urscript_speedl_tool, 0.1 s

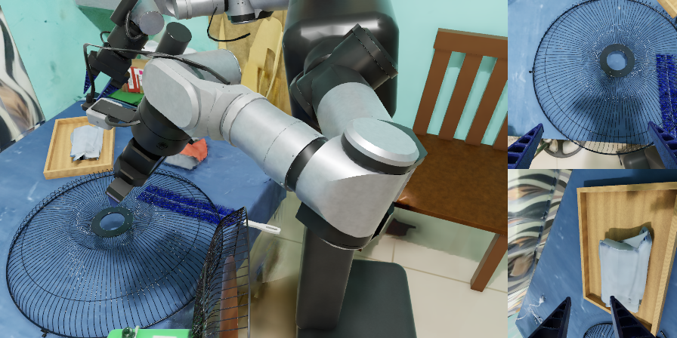R -457 674 1099, -65 75 -12, 74 66 14, 39. L -214 534 577, -51 83 23, 38 -2 92, 103. Camera 835, 0 66 75, 100 0 0

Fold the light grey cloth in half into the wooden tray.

speedl(in_tool([-0.002, -0.002, -0.004, 0.00, 0.00, 0.00]), a=5) # right
rq_move(156) # right
speedl(in_tool([0.000, 0.000, 0.000, 0.00, 0.00, 0.00]), a=5) # left
rq_move(0) # left
